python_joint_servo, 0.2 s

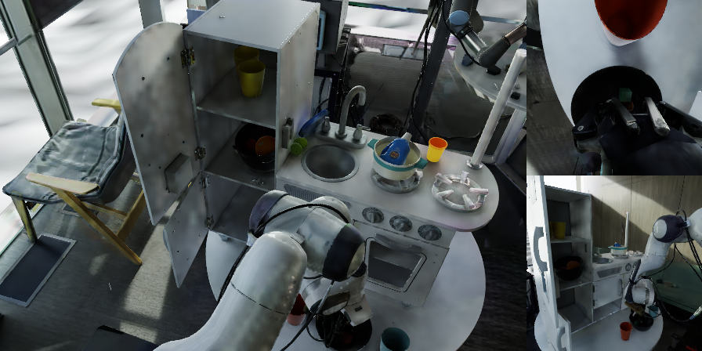R joints -14 50 0 -122 31 178 44, 501 -154 -408, 8 4 -100, 100 1 8, 46. Camera -215 -183 853, 68 26 -69, 36 -93 0
arm.servo_j([-0.238, 0.875, 0.003, -2.132, 0.536, 3.107, 0.773])
arm.gripper.move(0.046)

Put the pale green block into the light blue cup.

arm.servo_j([-0.242, 0.918, 0.008, -2.099, 0.535, 3.119, 0.773])
